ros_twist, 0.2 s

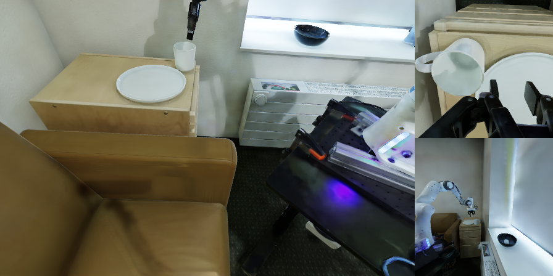R 687 121 213, 15 9 -99, -70 71 -4, 38. Camera 103 627 484, 46 -51 -72, -70 -72 6

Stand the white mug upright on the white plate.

twist: {linear: {x: 0.118, y: 0.078, z: 0.019}, angular: {x: -0.16, y: 0.02, z: -0.02}}
gripper: {position: 0.037}
